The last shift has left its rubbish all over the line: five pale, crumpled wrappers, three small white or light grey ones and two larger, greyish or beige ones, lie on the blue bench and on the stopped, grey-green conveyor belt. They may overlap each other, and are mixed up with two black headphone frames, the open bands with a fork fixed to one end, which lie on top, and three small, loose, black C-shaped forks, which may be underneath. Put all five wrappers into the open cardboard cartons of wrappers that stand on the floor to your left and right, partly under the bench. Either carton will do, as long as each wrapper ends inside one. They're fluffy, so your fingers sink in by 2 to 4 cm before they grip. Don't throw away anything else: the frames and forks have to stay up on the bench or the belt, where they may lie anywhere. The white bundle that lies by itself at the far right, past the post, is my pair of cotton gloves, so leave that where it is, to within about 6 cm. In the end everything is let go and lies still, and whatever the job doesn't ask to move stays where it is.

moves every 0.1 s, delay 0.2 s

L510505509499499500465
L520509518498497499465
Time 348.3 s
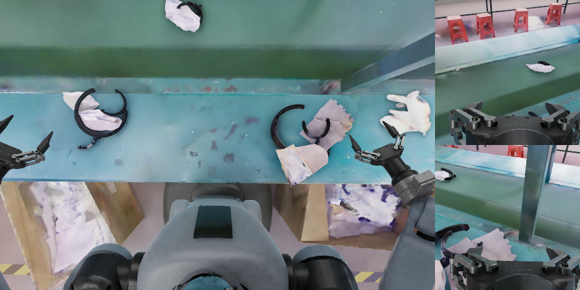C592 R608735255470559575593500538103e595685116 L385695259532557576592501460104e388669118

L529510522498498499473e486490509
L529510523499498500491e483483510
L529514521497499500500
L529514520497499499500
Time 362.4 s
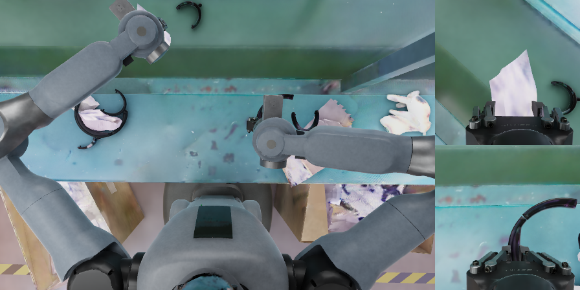C592 R530742259501599516600500495014e613637238 L449739324488595529577490563058e388654247

R477502498 L481499473500500500490
R477503498 L480499473499499500490e480489477
R477504499e479513517 L480499473e481488477
R478505498e480515515 L481497475
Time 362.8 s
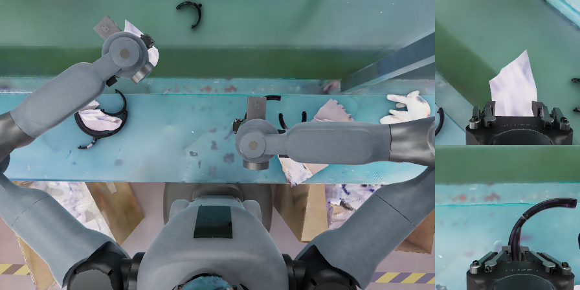C592 R519742259501599516600500495014e604639247 L438739311487595528576492564058e378652236

R479509499 L481498474
R480512499 L481498474500500500490
R482513499 L481498474
R487515499 L481498474500500500490
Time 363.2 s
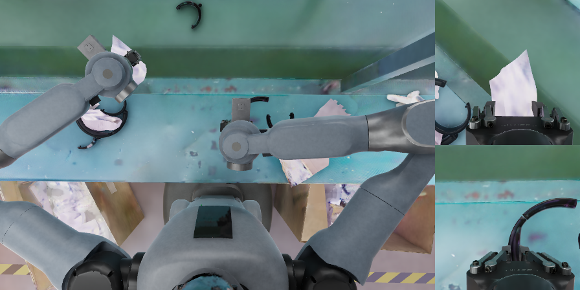C592 R511745258501599516600500495014e596644253 L429739300487595527575492565058e370650225

R491517500 L480498473
R493518500 L481498475500499500490
R495519500 L481498475
R497520500 L480499474
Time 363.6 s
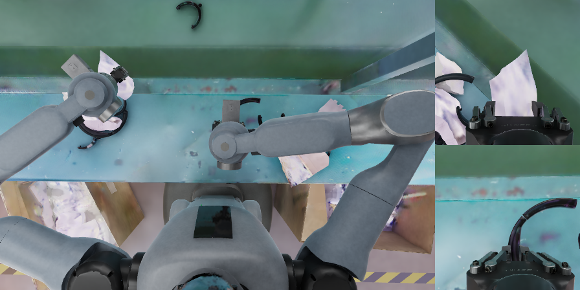C592 R506752258501599516600500495014e590648256 L420739289486596526574493566058e363649212

R499519500 L481499474
R499519500 L481499474500500500490
R499520500 L480499474
R500520500 L481499475500499500490
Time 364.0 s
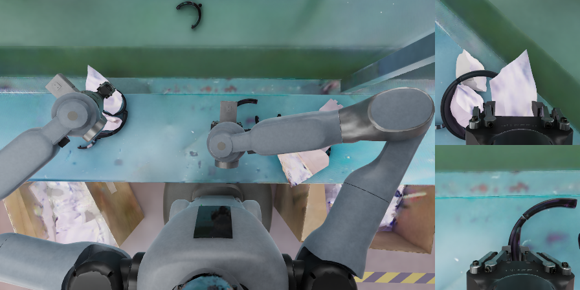C592 R506758258501599516600500495014e588651257 L411738279485596526574493567058e359648199

R500512501500501500532 L481499474
R500504501500501500532 L480499473
R498500501500500500525 L480499473499499500490
R498500500500500500508 L481499474
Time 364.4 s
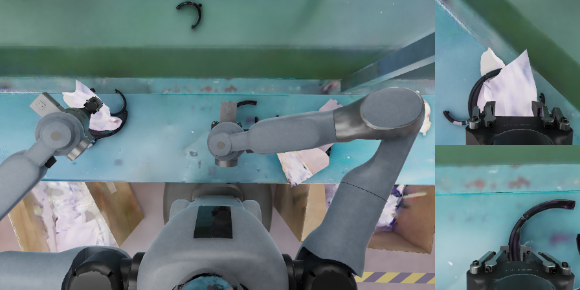C592 R506764258501599516600500494037e587655257 L401738267485596525573494568058e357647180

L480499474
Re497495502 L480500474
Re497495502 L480500473500499500490
L479500473
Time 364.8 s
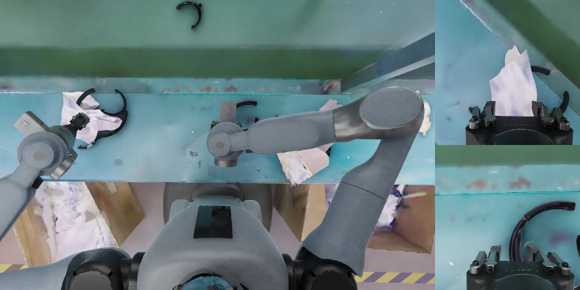C592 R505764257501599516600500495044e587654257 L393738257485596524573494568058e359646164

L480500474e515503460
L480499474499499500490e517504461
L479498475
L479498477
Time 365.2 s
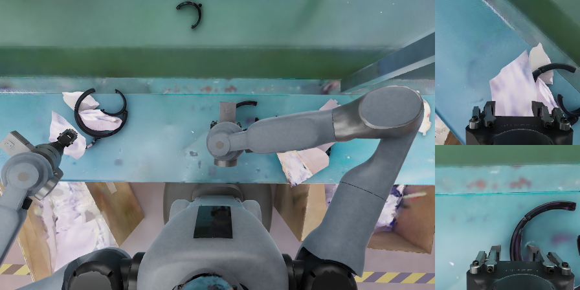C592 R505764258501599516600500494044e586654258 L383738244484596522572496570058e365645145

L478499475500498501490
L477499474
L478499475
L476499474
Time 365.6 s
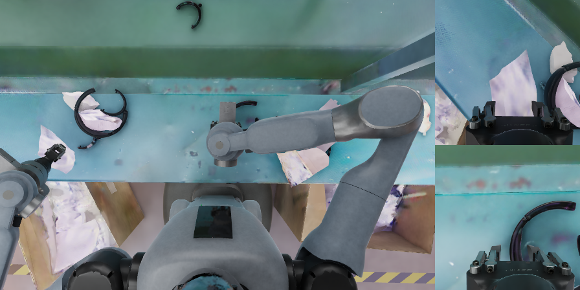C592 R505764258501599516600500494044e586654258 L375738235484596522571496570058e372645132

L475499473500498500490
L476499474e519486481
L476499474e518483484
L475499471499499501490
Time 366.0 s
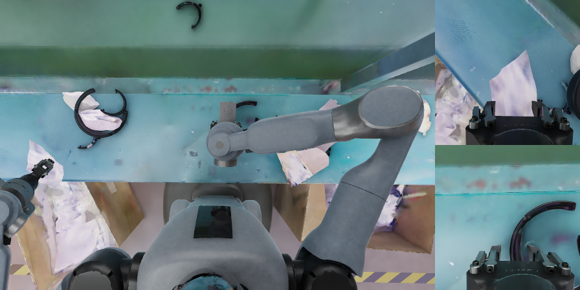C592 R505764258501599516600500494044e586653258 L365738223484596522570495571057e382642119

L475499472
L476499474499498500490
L475499471
L474498471
